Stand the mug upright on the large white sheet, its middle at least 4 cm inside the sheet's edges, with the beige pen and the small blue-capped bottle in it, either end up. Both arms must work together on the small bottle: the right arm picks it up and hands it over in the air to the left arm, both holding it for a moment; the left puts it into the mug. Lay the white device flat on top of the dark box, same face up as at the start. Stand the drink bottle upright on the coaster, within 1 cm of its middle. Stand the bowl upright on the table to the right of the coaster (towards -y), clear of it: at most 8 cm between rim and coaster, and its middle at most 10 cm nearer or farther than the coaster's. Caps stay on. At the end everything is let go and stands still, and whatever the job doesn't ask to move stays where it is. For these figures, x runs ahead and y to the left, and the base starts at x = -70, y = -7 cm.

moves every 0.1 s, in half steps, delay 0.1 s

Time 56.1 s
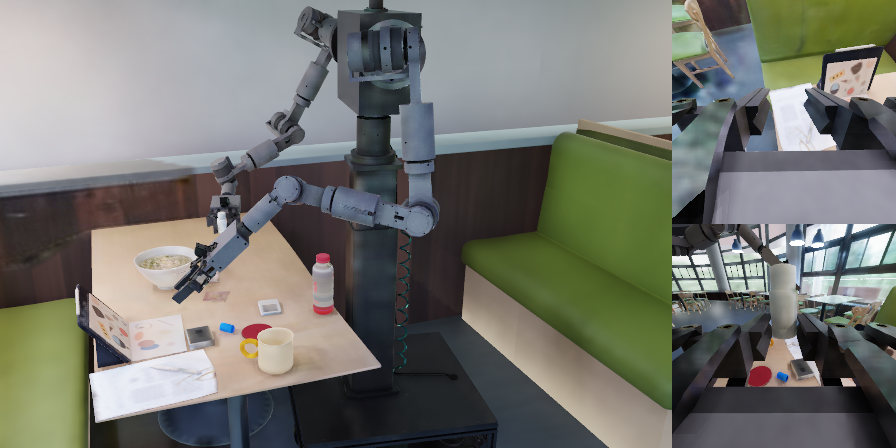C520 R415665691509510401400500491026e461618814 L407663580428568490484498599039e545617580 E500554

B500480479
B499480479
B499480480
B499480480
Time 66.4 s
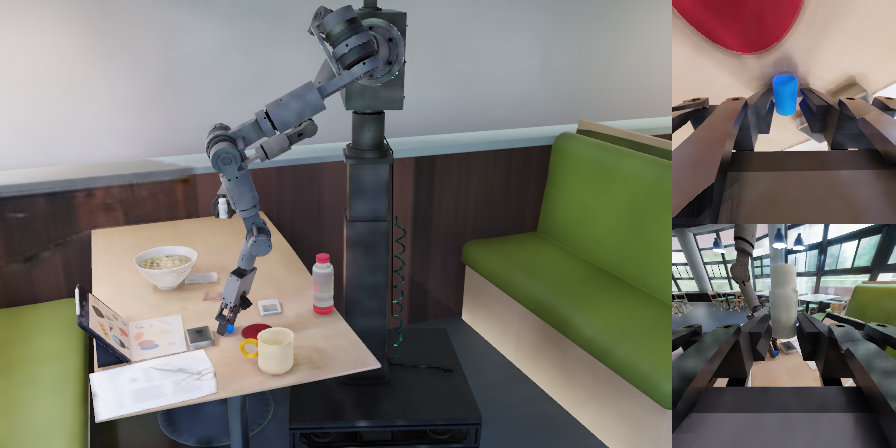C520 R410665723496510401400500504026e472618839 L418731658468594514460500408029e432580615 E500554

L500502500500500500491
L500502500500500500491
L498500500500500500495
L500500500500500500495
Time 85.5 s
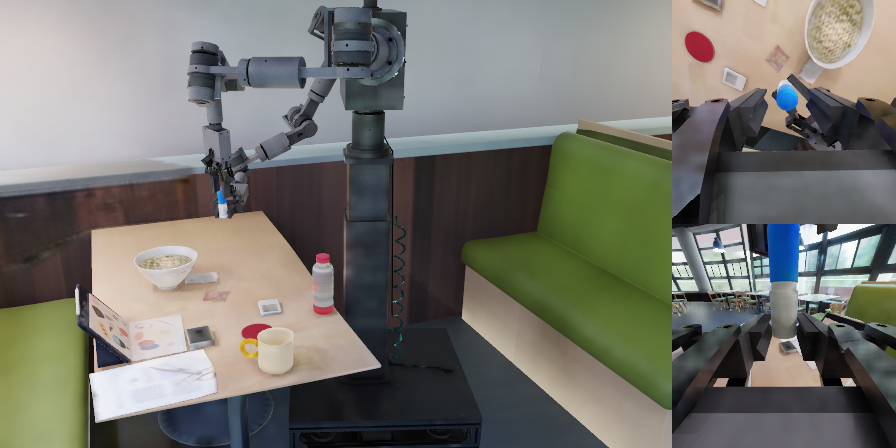C520 R410665723496510401400499504026e472618840 L410648724500600510433493574045e420536645 E500554

L500508500
L500508500
L500506502
hold
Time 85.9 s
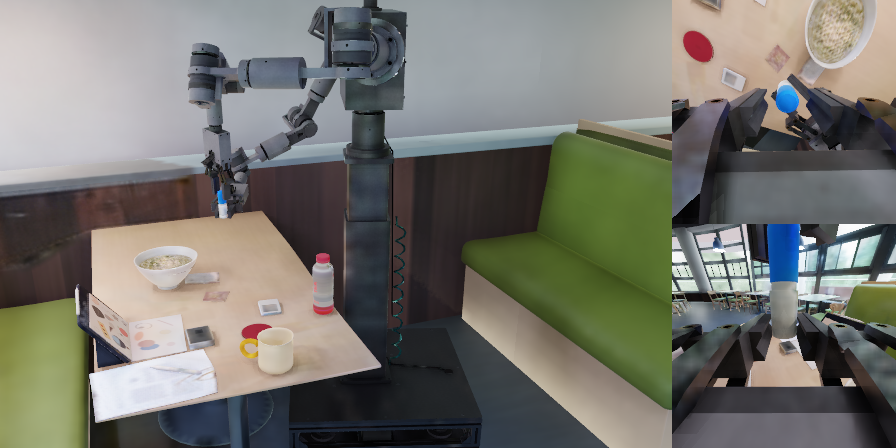C520 R410665723496510401400499504026e472618840 L410649724500600510433493574045e420536645 E500554

hold
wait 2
R500500500500500500504 L500502500500498502494
R500502500 L500502500500498502494
L500500500500500500488
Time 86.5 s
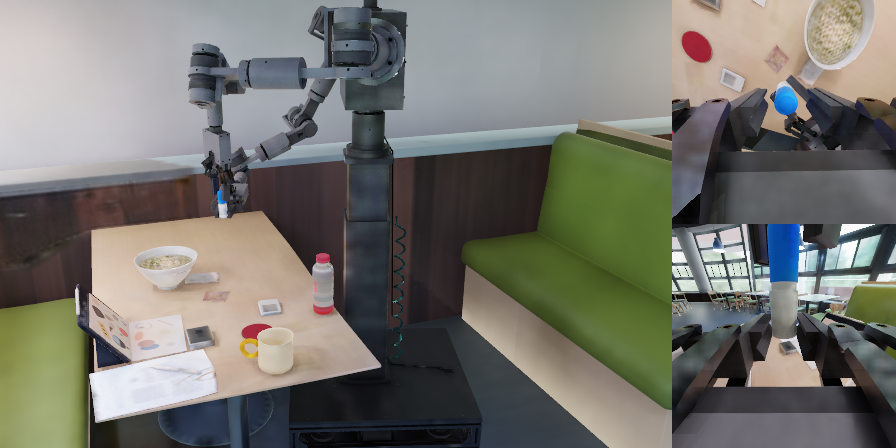C520 R410665723496510401400500504026e472618840 L409650724499600509432492573042e420537646 E500554

L500500500500500500488
L500502500500500500488
L500502500500500500488
L500500500500500500488
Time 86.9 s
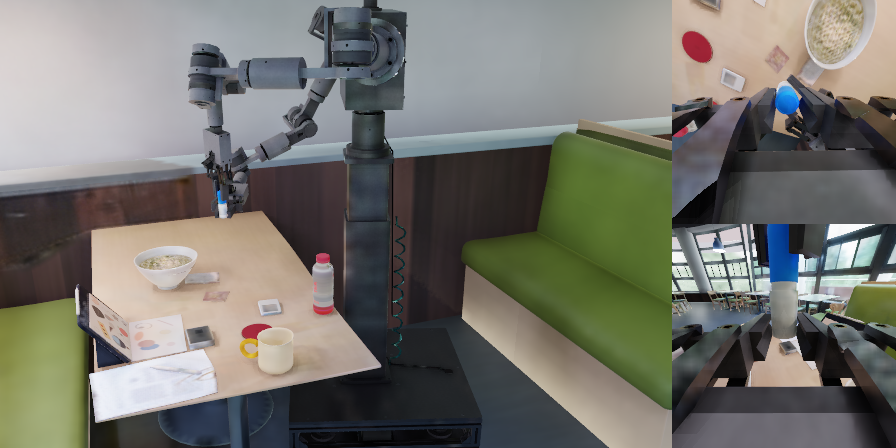C520 R410665723496510401400500504026e472618840 L409650724499600509433493574024e420537646 E500554

L500500500500500500488
L500502500500500500489
L500502500500500500494
L500500500500500500494
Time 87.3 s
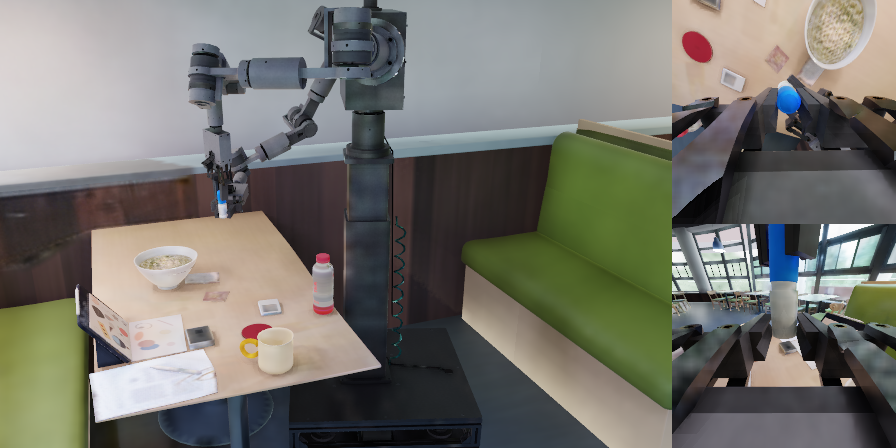C520 R410665723496510401400500504026e472618840 L409650724499600509433493574020e420537646 E500554

L500500500500500500494
L500502500500500500504
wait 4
L500500500500516502500
L500504500500532504500
L500508500500536504500
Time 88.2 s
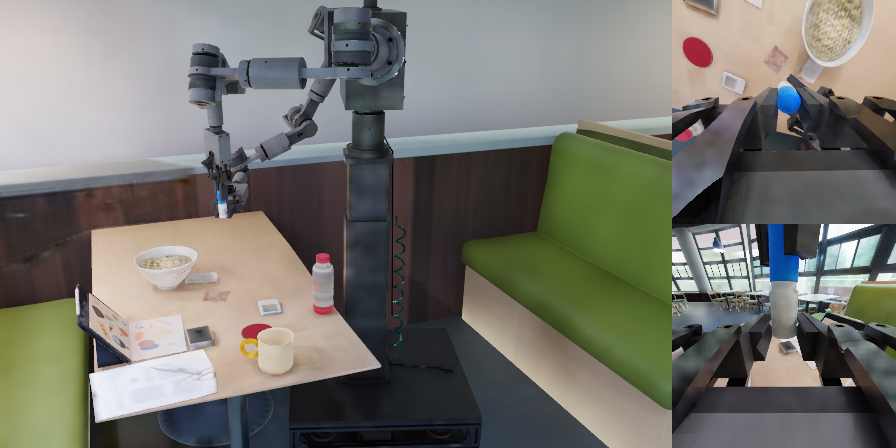C520 R410665723496510401400500504026e472618840 L409650724499600509439492579020e420537646 E500554

L500508500500536502500
L500508500500534502500
L500506500500534504500
L500504500500536504500
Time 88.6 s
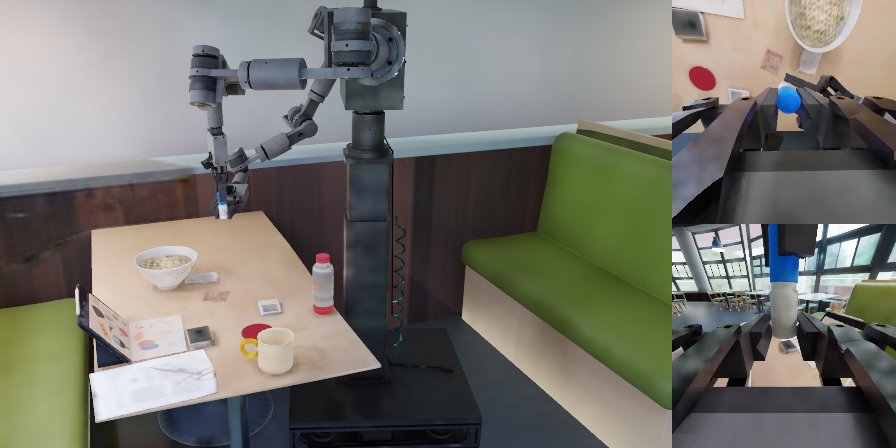C520 R410666724496510401400500505026e472618840 L409651724500600510464491593020e420538646 E500554

L500502500500534504500
L500502500500534504500
L500502500500536502500
L500502500500536502500
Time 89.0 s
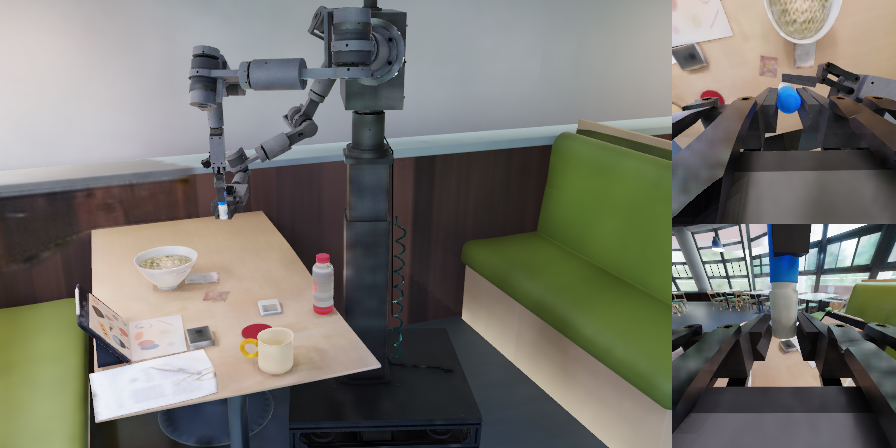C520 R410666724496510401400500505026e472618840 L410651724499600510491490599020e420538646 E500554

L500502500500534504500
L500502500500534504500
L500502500500534504500
L500502498500534504500
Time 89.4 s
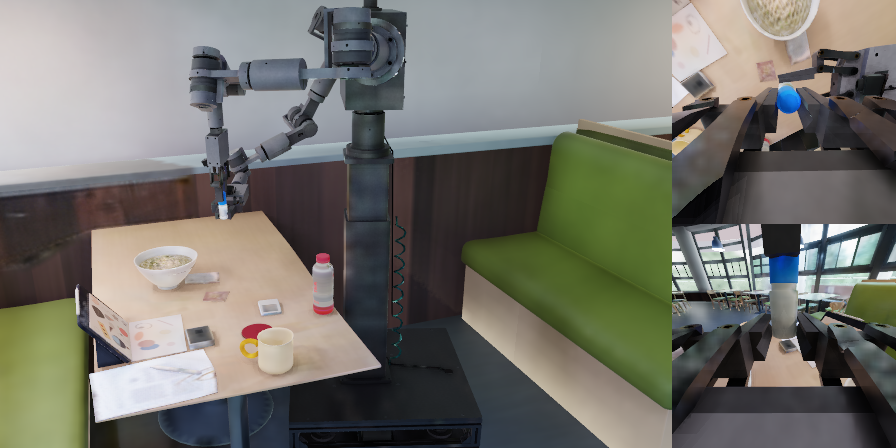C520 R410666724496510401400500504026e472618840 L410651724500600510516490598020e420538646 E500554

L500502498500536504500
L500506500500536504500
L500508502500534502500
L500506500500534502500
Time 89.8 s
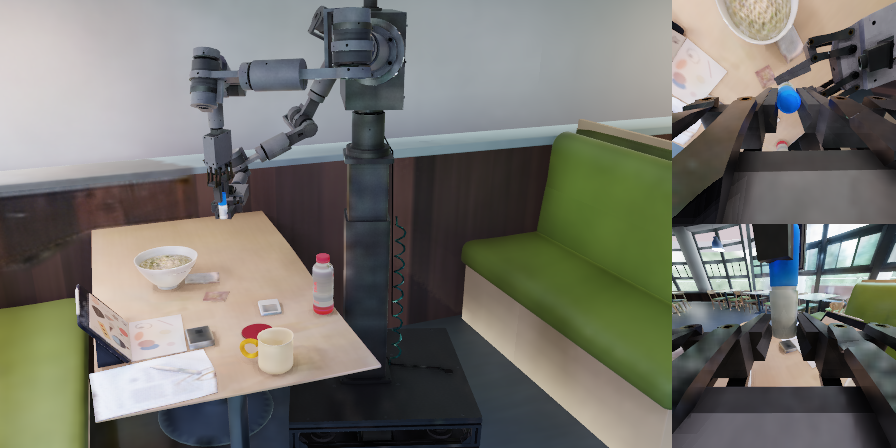C520 R410666724496510401400500504026e472618840 L410652725499600510546491588020e421539646 E500554

L500504498500536504500
L500502500500536504500
L500502500500534504500
L500502500500534504500
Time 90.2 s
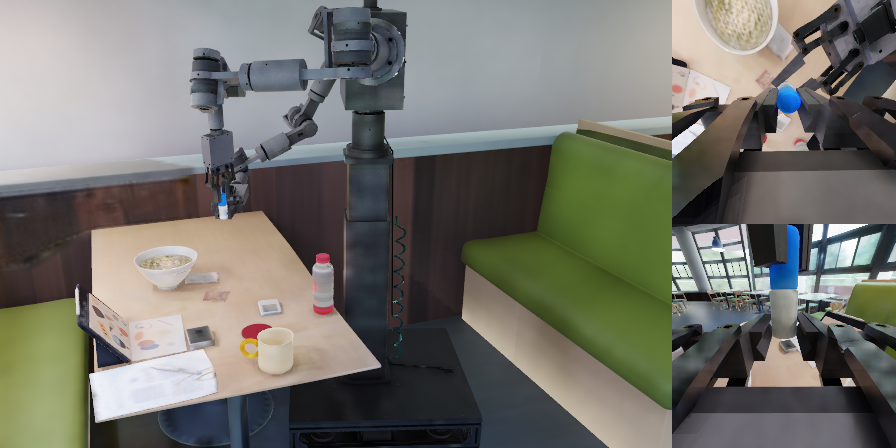C520 R410666724496510401400500504026e472618840 L410652725500600510569493572020e421539646 E500554

L500502500500536504500
L500502500500536504500
L500506498500534502500
L500506500500534502500
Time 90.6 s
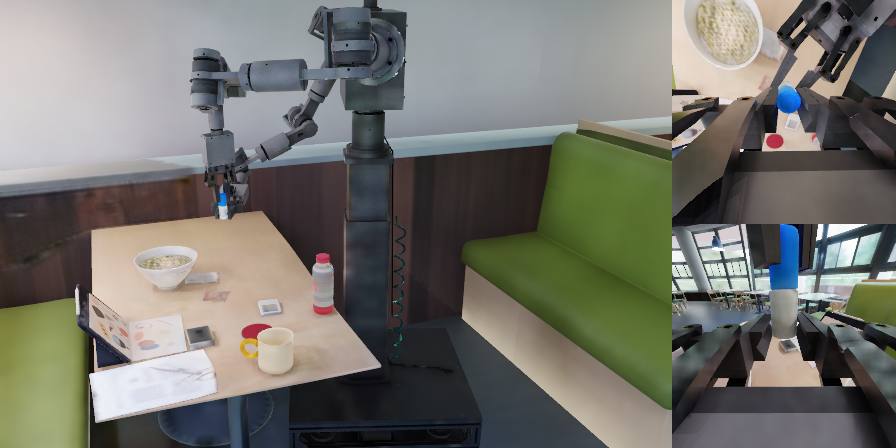C520 R410666724496511401400500504026e472618840 L410653725499599510586495550020e421539646 E500554

L500502500500534504500
L500500498500536504500
L500502498500536504500
L500502500500534504500
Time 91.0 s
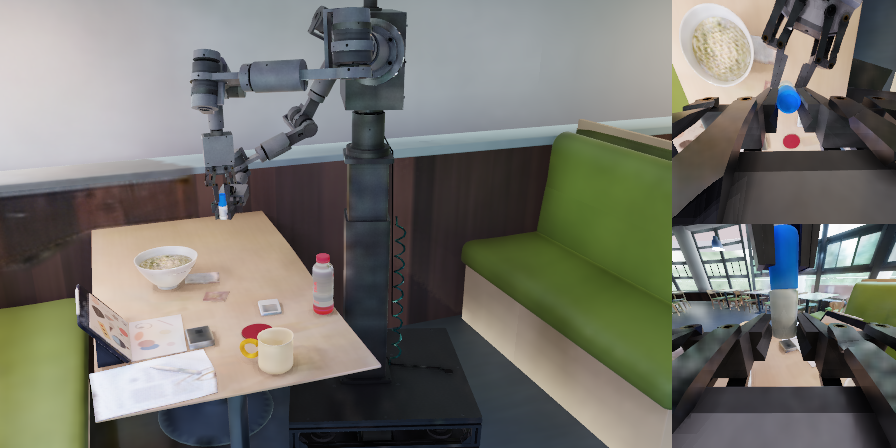C520 R410666724496511401400500504026e472618840 L410653725500599510597498525020e421540646 E500554

L498502500500536504500
L498502498500536504500
L500500500500534504500
L500500500500536504500
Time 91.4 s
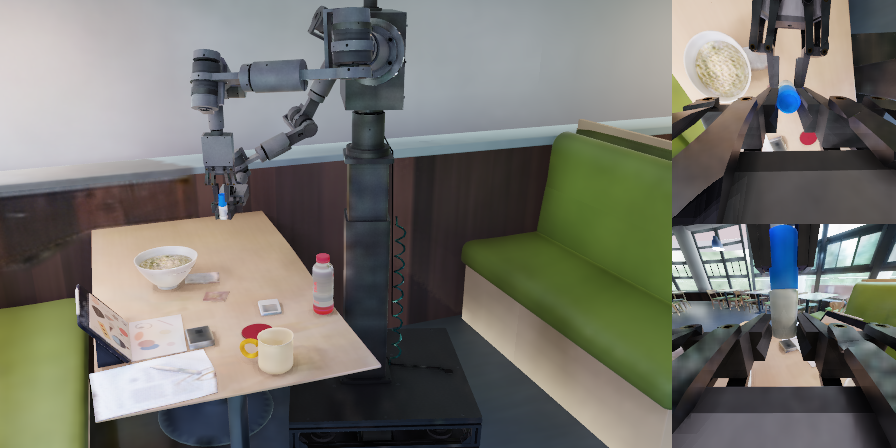C520 R410666724496511401400500504026e472618840 L410653725499600510600501497019e421540646 E500554

L500502500500536504500
L500500500500500500500
L500500500500500500500
L500502500500512502500
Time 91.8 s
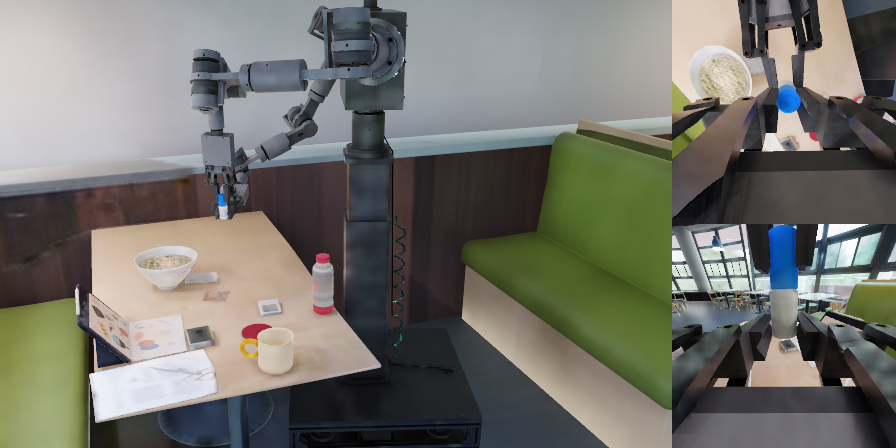C520 R410666724496511401400500504026e472618840 L410653725499600510598502483019e421540646 E500554

hold
hold
hold
R500500500500500500507 L500500500500500500527
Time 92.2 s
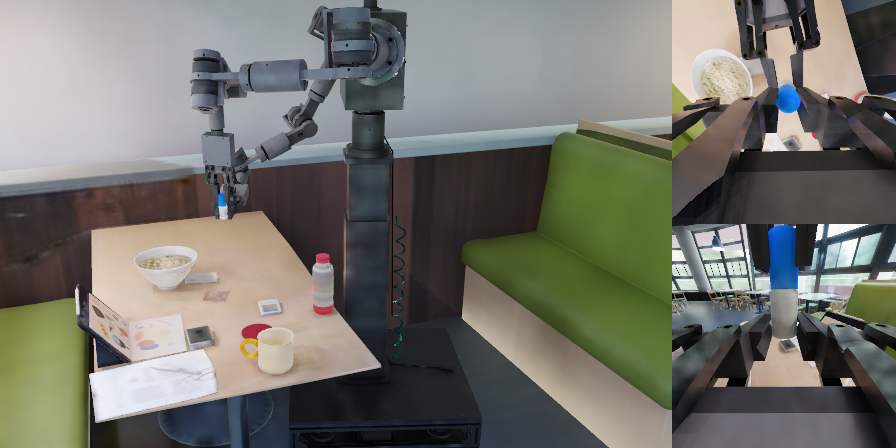C520 R410666724496511401400500504026e472618840 L410653725499600510598503480019e421540646 E500554

L500500500500500500527
L498502500500500500521
L500502500500500500505
hold
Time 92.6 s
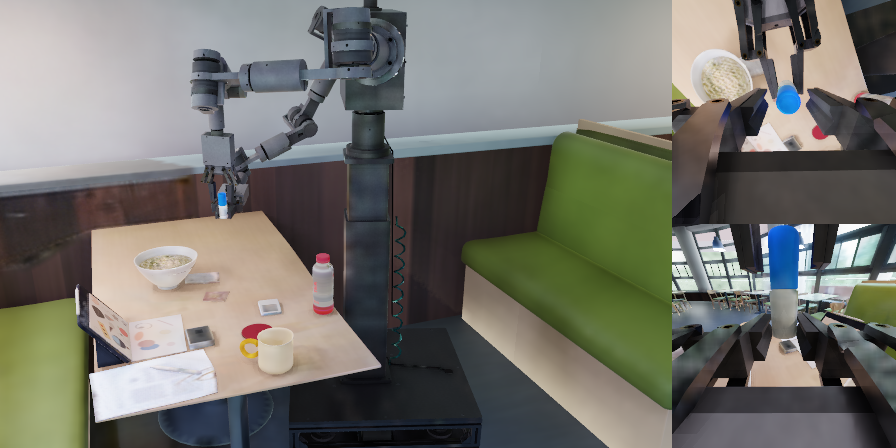C520 R410665724496510401400500504026e472618840 L410653725499600510598503479044e421540646 E500554

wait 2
L500488498
L500476498
L498474498
L498474498
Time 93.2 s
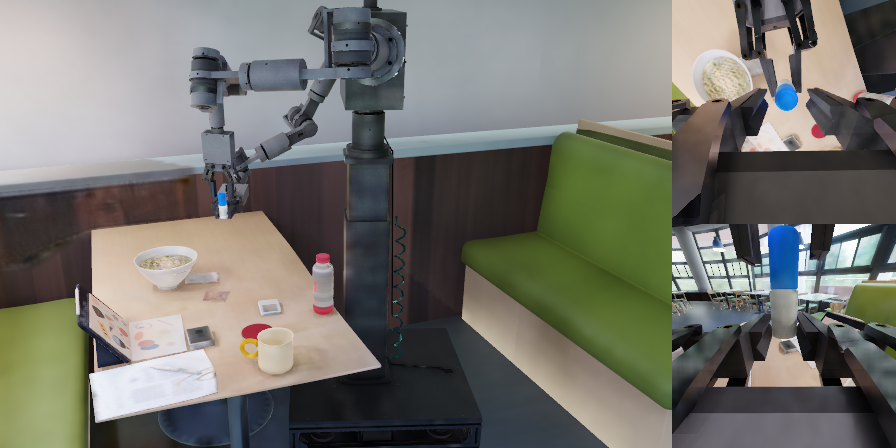C520 R410665724496510401400500504026e472618840 L410650724499600509598503479044e420538645 E500554

L500472496
L500472496
L498486498
L502490492502502500500
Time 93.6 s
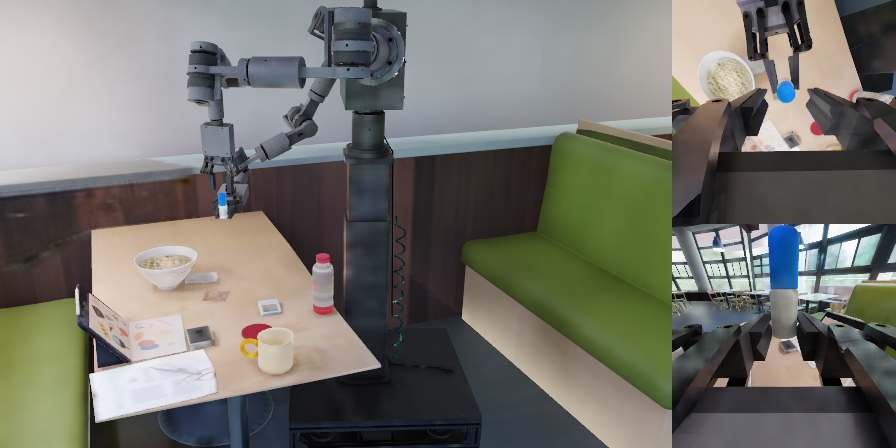C520 R410665724496510401400500504026e472618840 L410645723499600510598503479044e420535643 E500554

L509484484506504498500
L509482482508502498500
L507484484506502500500
L505486486504504500500
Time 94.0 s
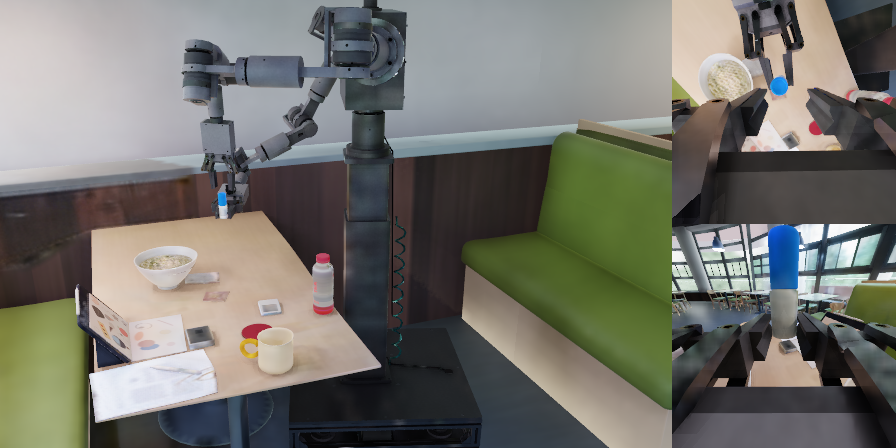C520 R410665724496510401400500504026e472618840 L412642720500599513597503477044e418533637 E500554

L505488488504504500500
L505488488506502500500
L502494492
L502496492
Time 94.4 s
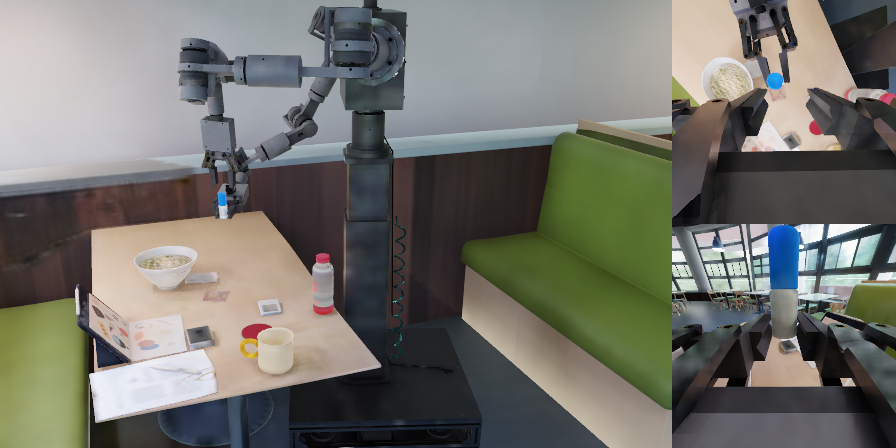C520 R410665724496510401400500504026e472618840 L413639718500599517597504475044e417532631 E500554

L504494492502502498500
L504492492504502498500
L502494492504502500500
L502494492
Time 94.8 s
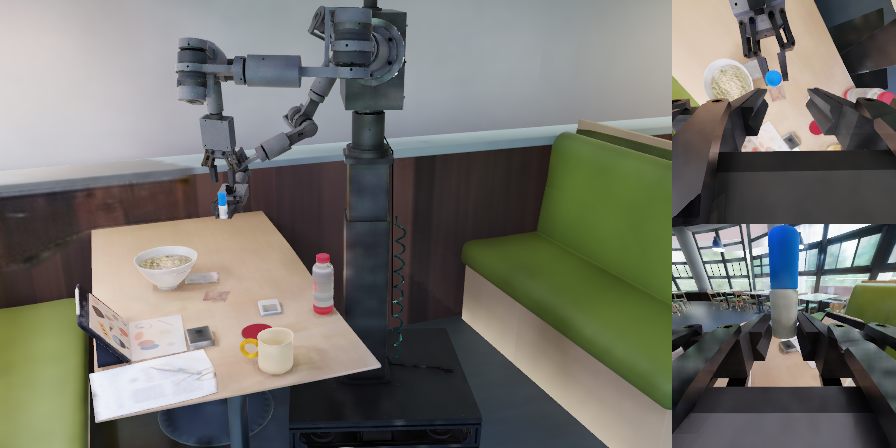C520 R410665724496510401400500504026e472618840 L414637716501598519596504474044e417532627 E500554

L504494492502502500500
L504496494
L502496496502500500500
L502496496
